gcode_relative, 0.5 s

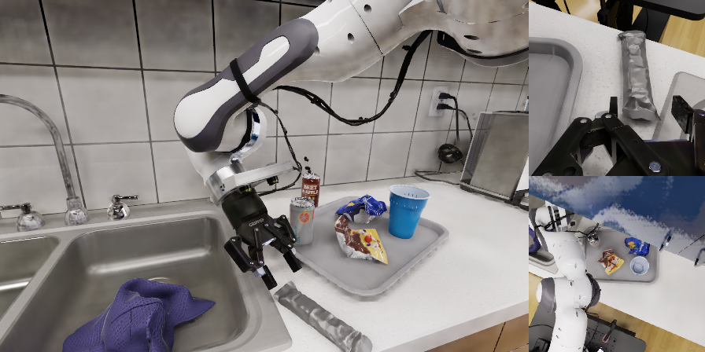R 438 241 171, -69 -32 -64, -42 91 0, 59. Camera 99 401 473, 90 -32 -31, -33 -94 2

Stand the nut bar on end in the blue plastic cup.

G91 G1 X-14.3 Y-6.5 Z-13.7 A0.0 B0.0 C0.0 S59.7
